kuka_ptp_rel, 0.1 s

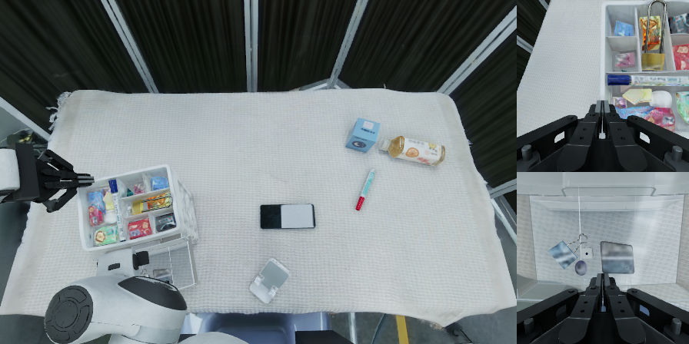R joints 37 11 26 -137 -14 148 17, 228 211 112, 6 2 -100, 22 -98 0, 1. L joints -43 -36 64 -147 2 139 53, 457 335 263, 31 -43 -85, -95 -21 -23, 1. Camera 243 -39 851, 36 -1 -93, -2 -100 1

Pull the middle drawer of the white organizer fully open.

R: PTP_REL {A1 0.09, A2 -0.01, A3 -0.11, A4 0.04, A5 -0.64, A6 -0.01, A7 0.30}
R: GRIP(0.2)
L: GRIP(0.0)
